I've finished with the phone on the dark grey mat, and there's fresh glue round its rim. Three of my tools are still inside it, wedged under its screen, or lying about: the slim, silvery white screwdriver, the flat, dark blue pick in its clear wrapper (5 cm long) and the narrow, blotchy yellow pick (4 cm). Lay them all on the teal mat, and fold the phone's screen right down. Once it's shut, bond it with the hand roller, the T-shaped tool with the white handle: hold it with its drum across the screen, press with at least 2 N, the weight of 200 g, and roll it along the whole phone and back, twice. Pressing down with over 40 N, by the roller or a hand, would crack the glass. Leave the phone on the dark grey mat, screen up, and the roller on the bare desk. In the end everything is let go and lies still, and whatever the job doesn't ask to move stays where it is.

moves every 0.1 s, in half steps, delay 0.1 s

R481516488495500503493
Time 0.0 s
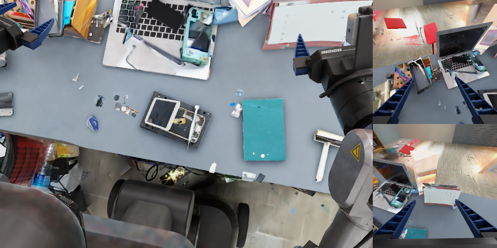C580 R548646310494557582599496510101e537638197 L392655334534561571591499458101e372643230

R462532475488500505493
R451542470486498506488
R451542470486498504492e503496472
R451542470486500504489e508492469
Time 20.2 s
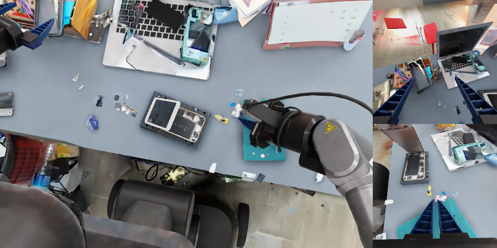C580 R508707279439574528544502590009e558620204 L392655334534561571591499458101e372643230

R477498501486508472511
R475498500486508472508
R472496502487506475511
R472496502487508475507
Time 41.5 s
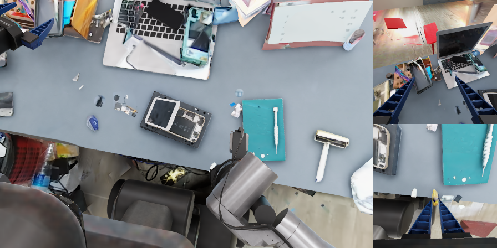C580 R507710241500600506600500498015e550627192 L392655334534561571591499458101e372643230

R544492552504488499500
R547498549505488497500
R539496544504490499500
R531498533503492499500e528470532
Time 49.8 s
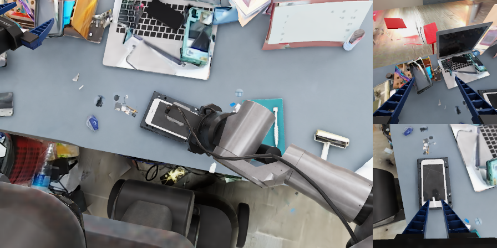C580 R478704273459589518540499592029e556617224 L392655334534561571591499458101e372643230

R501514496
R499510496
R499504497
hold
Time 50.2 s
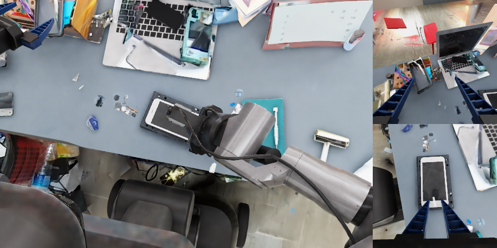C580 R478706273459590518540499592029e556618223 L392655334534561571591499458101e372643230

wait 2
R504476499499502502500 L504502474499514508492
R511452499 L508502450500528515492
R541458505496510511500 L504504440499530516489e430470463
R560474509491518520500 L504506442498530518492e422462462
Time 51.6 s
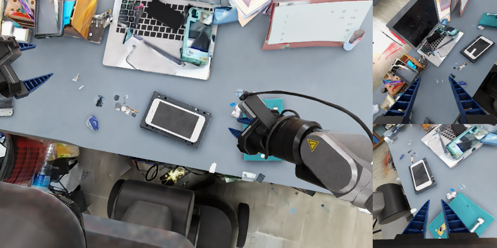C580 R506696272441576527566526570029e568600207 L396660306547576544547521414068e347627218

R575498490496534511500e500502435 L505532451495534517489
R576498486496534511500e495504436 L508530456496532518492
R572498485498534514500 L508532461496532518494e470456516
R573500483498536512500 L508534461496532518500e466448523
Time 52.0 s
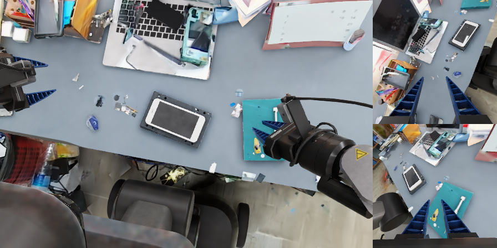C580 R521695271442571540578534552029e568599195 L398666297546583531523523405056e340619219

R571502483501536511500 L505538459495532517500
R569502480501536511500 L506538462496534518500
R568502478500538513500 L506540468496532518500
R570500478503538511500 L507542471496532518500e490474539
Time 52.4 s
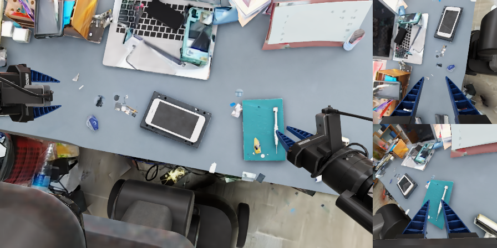C580 R536695268449566554586541531029e566600184 L399674289541589518496522402054e336612224

R568502478503536509500 L507544473496532518500e490472545
R569502476503536509500 L503546472498532518500
R567502475503536509500 L506550475496532518500
R567504473503536509500 L507552477496532518500
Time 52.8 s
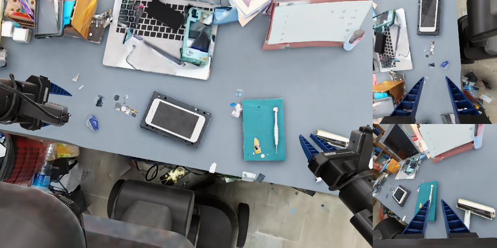C580 R550695264460561568588547509029e560603174 L400683284532594508471518406054e335610232

R565504473506536508500e461526456 L510552480496532518500e514506549
R566504471505534506500e460526460 L509554480496532518500e515504551
R540502481503520505500 L503532490499520510500
R514498494502506501500 L505530491499516508500
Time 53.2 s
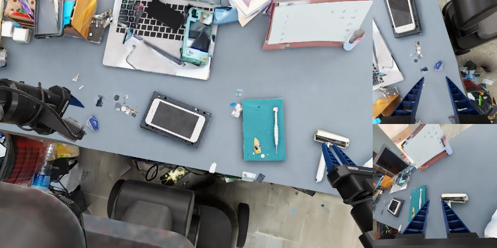C580 R562696259474557578585552490029e554608166 L401693280521598500450511414054e339612240

R501496503 L503538490498520512500
R501496503 L506538487496520511500e519506538
L506530494499516510500e513496540
L501524498499512508500
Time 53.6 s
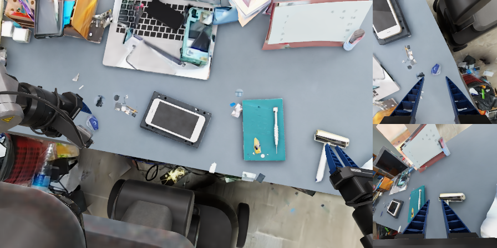C580 R563696258475557578585552490029e553608166 L402700277514599496438506421054e342615245

L501520498498508506500
L501516498498508506500
L503514499501508504500e505492523
L503512499501506503500e503486524
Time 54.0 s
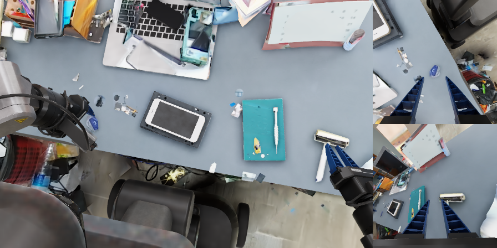C580 R563695259475557578585552490029e553608166 L403704277509599495433502426054e344616249

L496510501499506504500
L498510499499504504500
L501510498499504504500
L501508498e503490516
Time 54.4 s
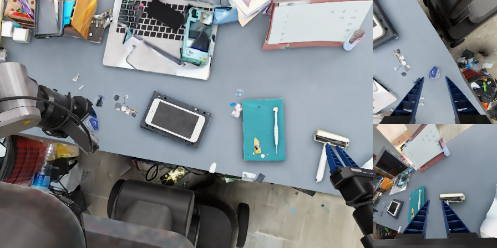C580 R563695259475557578585552490029e553608166 L403706276507600494430500428054e345615252

Le500488515
hold
hold
hold
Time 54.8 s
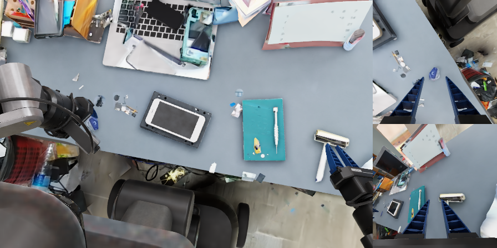C580 R563695259475557578585552490029e553608166 L403707276506600494430500429054e346614254

L494514506505500504500
L490524512510502507500
L493526508508502509500
L497516503505500506500
L499514502e505496512
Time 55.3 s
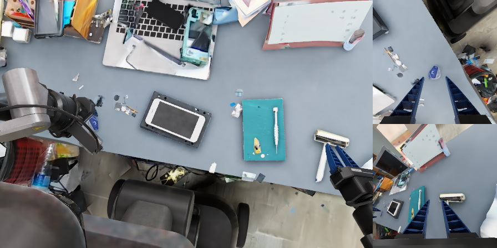C580 R563695259475557578585552490029e553608166 L401711278501600499429500429054e347616254

L500516500e504494514
L495514503
L497512503501502503500
L499510502
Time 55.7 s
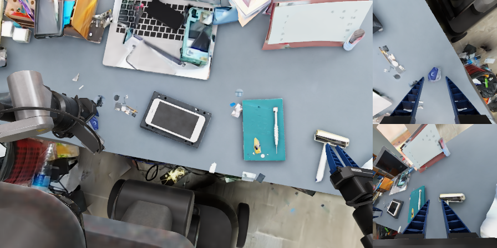C580 R563695259475557578585552490029e553608166 L401714279500600500429500429054e348616255

L502510501
L502510501
L503510499
L500506500e501494509
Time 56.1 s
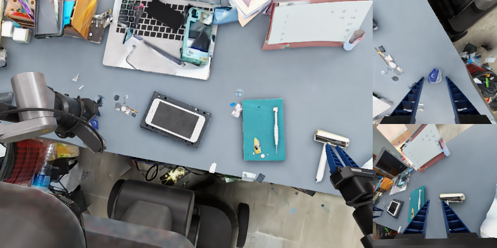C580 R563695259475557578585552490029e553608166 L401716279500600501429500430054e349617255

Le499492508
hold
hold
hold
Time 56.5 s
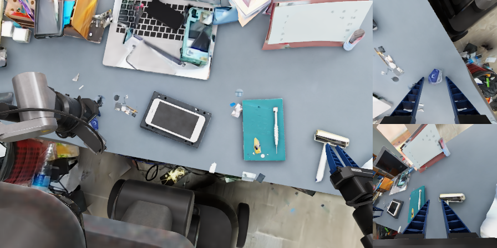C580 R563695259475557578585552490029e553608166 L401716279500600501429500430054e349616256

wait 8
L499502497500500500494
L499502497500500500494
L499502497500500500488
L501502498500500500488
L501502498500498500488
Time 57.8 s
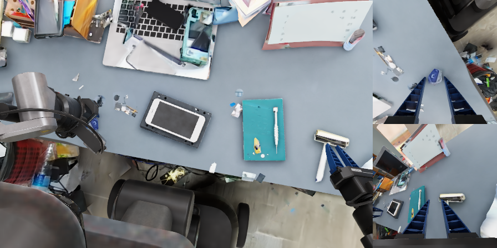C580 R563695259475557578585552490029e553608166 L401716279500600501429500430043e349616256

L501502498500500500490
L501500498500500500494
hold
hold
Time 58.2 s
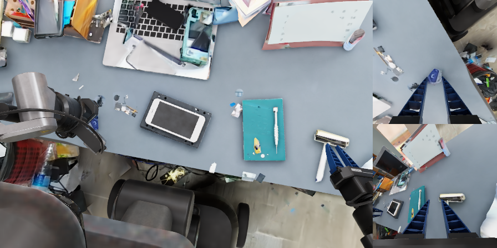C580 R563695259475557578585552490029e553608166 L401716279500600501429500430034e349616256

hold
L502500492500484500506
L504500489500468500500
L505500485498466499500
L507500483498466499500
L507500483500464500500
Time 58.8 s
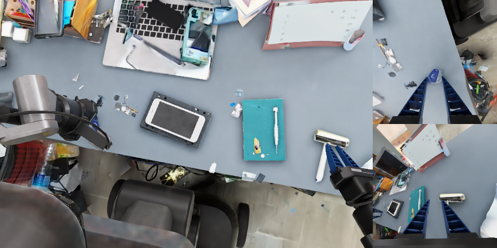C580 R563695259475557578585552490029e553608166 L401716277499600501446500416034e349618254

L505500485501464498500
L505500485499466497500e497502495
L505500483498466499500e500500500
L505500483498466499500
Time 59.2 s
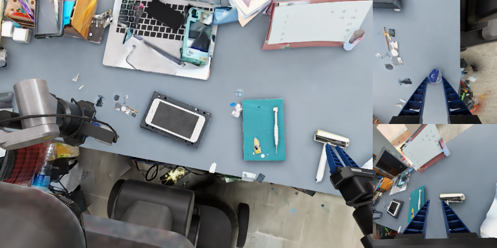C580 R563695259475557578585552490029e553608166 L402716274500600501470501404034e349620252

L505500485500466500500
L505500485500464500500
L507500483498464499500
L507500483498466499500e501502498
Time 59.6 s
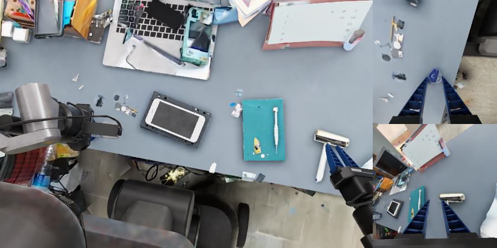C580 R563695259475557578585552490029e553608165 L403716271499600501497501400034e349622250

L507500485500466500500e499498502
L505500485500466500500
L503500484500466500500
L505500485498466499500
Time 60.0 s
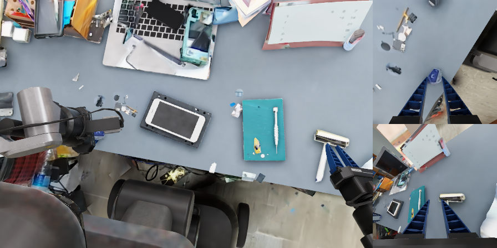C580 R563695259475557578585552490029e553608165 L404716269499600501523501403034e350623248

L505500485498464499500
L504500487501464498500e498498499
L504500487501464498500e497496503
L504500487500466500500
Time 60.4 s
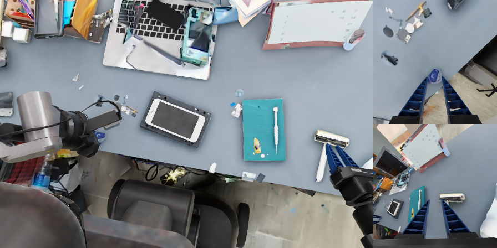C580 R563695259475557578585552490029e553608165 L405716266500600501549501413034e349624246

L504500487500466500500
L505500485498466499500
L505500485498466499500e499500497
L505500485500464500500e499498502
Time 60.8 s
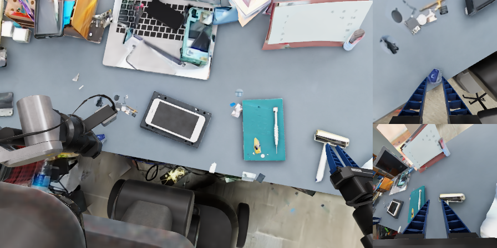C580 R563695259475557578585552490029e553608165 L406716263500600500570501429034e349625243

L504500487500466500500
L504500487498466499500
L504500487498466499500
L502500492500480500500
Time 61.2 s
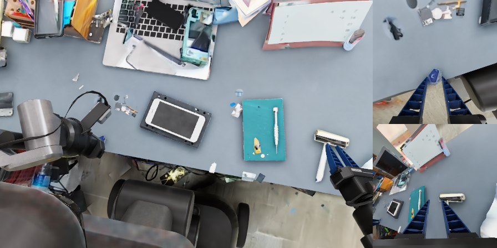C580 R563695259475557578585552490029e553608165 L406716261499600500586501450034e349626242

L503500490500482500500e499500497
L504500489500472500500e499502491
L502500492500480500500
L503500490498478499500
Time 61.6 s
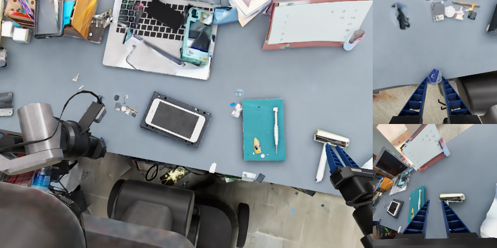C580 R563695259475557578585552490029e553608165 L407716259499600500594501465034e349627240

L504500489498472499500
L503500490500480500500
L502500494500492500500e505514472
Le505510478
